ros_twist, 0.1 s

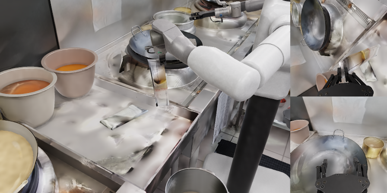R 489 -481 348, 96 18 -24, 18 -98 -2, 70. L 437 159 359, 25 -68 -69, -44 55 -71, 9. Camera 69 1132 875, 34 -75 -56, -91 -42 0

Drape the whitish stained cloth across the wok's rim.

right_twist: {linear: {x: -0.005, y: 0.000, z: -0.009}, angular: {x: 0.00, y: 0.03, z: 0.01}}
right_gripper: {position: 0.071}
left_twist: {linear: {x: -0.008, y: 0.089, z: -0.040}, angular: {x: 0.11, y: 0.06, z: -0.07}}
left_gripper: {position: 0.000}
